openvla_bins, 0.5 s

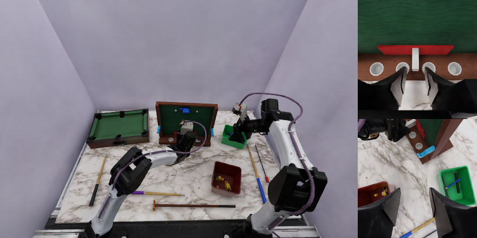R 259 71 782, -67 12 73, 53 -61 58, 57. L 35 116 964, 5 -41 91, 100 5 -4, 33. Camera 840, 1 -68 -73

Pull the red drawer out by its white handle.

128 128 128 128 128 128 166 128 123 137 128 127 126 95
